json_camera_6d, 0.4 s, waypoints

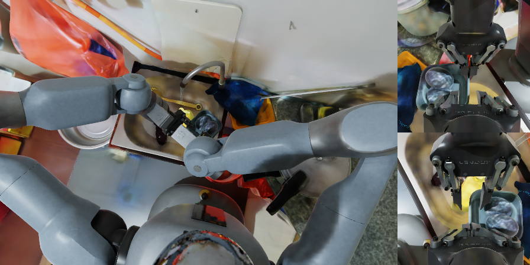R -3 30 924, -4 -9 99, 65 -76 -4, 4. L -30 5 915, 48 36 80, -65 76 5, 33. Camera 1061, 0 -22 -98
{"right": {"position": [-0.003, 0.030, 0.924], "rotation": [-0.756, -0.648, -0.093, 0.653, -0.756, -0.041], "gripper": 0.004}, "left": {"position": [-0.030, 0.005, 0.915], "rotation": [0.591, 0.546, -0.594, -0.651, 0.758, 0.050], "gripper": 0.033}}

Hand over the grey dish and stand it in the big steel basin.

{"right": {"position": [-0.003, 0.030, 0.924], "rotation": [-0.756, -0.648, -0.092, 0.653, -0.756, -0.040], "gripper": 0.000}, "left": {"position": [-0.022, 0.011, 0.931], "rotation": [0.593, 0.546, -0.592, -0.650, 0.758, 0.049], "gripper": 0.032}}
